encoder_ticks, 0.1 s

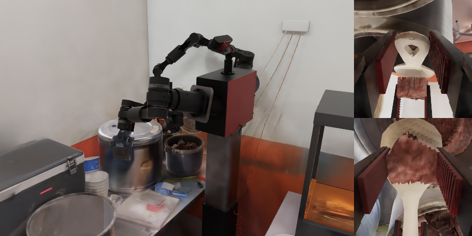R joints 16 69 116 57 -25 52 59, 528 -223 268, -1 -10 -100, -54 -84 9, 42. L joints 11 92 6 -85 -21 62 74, 428 -161 232, 56 -48 -68, 55 83 -13, 31. Camera -763 1386 1045, 55 -76 -34, -81 -59 0
2233,2836,3368,2694,1760,2639,2723,42,2178,3090,2115,1085,1814,2758,2895,31

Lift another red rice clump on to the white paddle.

2233,2836,3368,2694,1760,2639,2723,43,2177,3087,2114,1088,1812,2750,2899,0
